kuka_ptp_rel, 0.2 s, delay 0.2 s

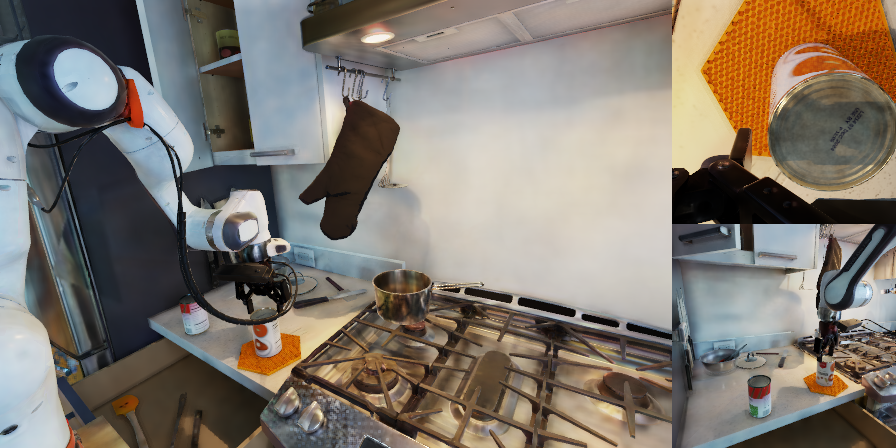R joints 2 10 10 -136 -3 148 -6, 502 110 116, 3 0 -100, -35 94 -1, 88. Camera 0 -563 563, 76 61 -25, 61 -79 -8

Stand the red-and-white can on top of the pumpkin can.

PTP_REL {A1 3.44, A2 0.95, A3 2.40, A4 0.93, A5 -1.26, A6 0.04, A7 2.49}
